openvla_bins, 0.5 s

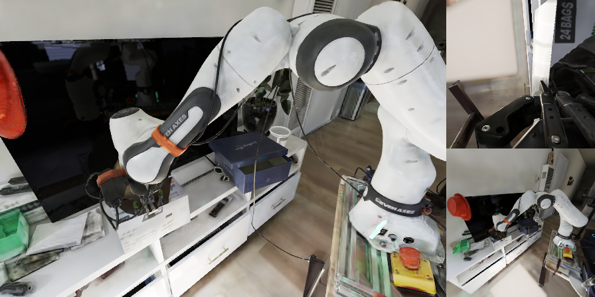R -238 213 676, -2 85 53, -58 -44 68, 4. Camera 682, 3 -85 -53

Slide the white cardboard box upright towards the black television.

165 110 158 128 120 123 0
